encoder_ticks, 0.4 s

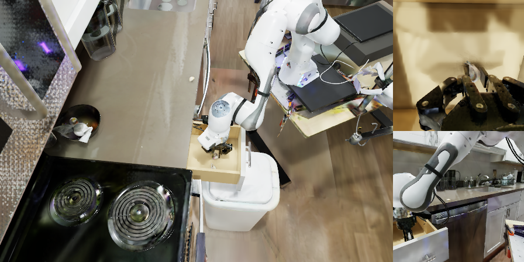R joints 17 40 6 -103 -5 144 -33, 599 253 -149, 0 1 -100, -86 52 1, 25. Camera 946 778 1001, -23 -50 -84, -90 43 0
2243,2506,2116,873,1993,3682,1674,25

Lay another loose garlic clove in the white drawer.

2254,2523,2105,901,1993,3670,1673,0
